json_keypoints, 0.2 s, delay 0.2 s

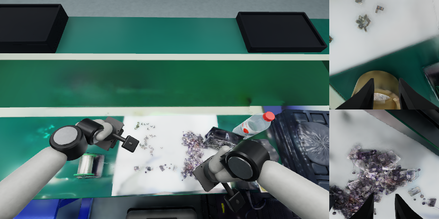R 399 -148 104, 0 0 -100, -54 84 0, 22. L 525 179 88, 0 0 -100, -89 45 0, 26. Camera 377 3 666, 43 -3 -90, -2 -100 2
{"right": {"points": [398.7, -148.6, 224.1, 410.4, -165.7, 104.0, 387.7, -130.5, 104.1]}, "left": {"points": [525.1, 178.8, 207.6, 504.8, 189.5, 87.6, 545.6, 169.0, 87.6]}}

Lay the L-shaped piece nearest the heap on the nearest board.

{"right": {"points": [384.7, -195.2, 235.6, 396.2, -213.2, 115.6, 372.6, -177.3, 115.6]}, "left": {"points": [518.7, 150.3, 198.1, 500.2, 163.4, 78.1, 536.7, 137.1, 78.0]}}
